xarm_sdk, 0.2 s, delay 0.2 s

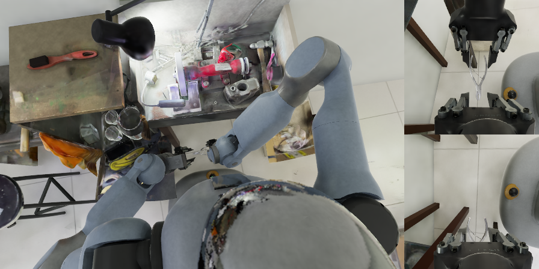R 240 10 212, 15 19 -97, -98 -9 -17, 38. L 232 78 227, 20 -46 -87, -98 -11 -17, 33. Camera 117 52 1249, 19 -2 -98, -13 -99 0
right.set_servo_cartesian([240.2, 9.6, 212.5, -170.0, 9.9, -83.1])
right.set_gripper_position(317)
left.set_servo_cartesian([231.7, 78.0, 226.7, -168.9, -28.1, -89.1])
left.set_gripper_position(272)

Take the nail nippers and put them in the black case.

right.set_servo_cartesian([240.1, 9.6, 212.5, -169.9, 10.0, -83.0])
right.set_gripper_position(0)
left.set_servo_cartesian([235.4, 62.0, 194.0, -169.3, -28.4, -88.4])
left.set_gripper_position(186)
